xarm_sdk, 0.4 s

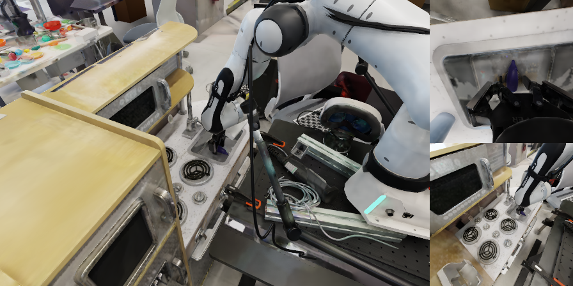R 557 -191 -52, -1 1 -100, 5 100 1, 59. Camera 186 539 769, 34 -64 -69, -88 -47 0
arm.set_servo_cartesian([556.7, -191.2, -51.7, 179.6, -0.6, 176.9])
arm.set_gripper_position(566)

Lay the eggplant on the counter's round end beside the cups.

arm.set_servo_cartesian([557.7, -191.4, -50.7, 179.7, -0.5, 177.0])
arm.set_gripper_position(563)
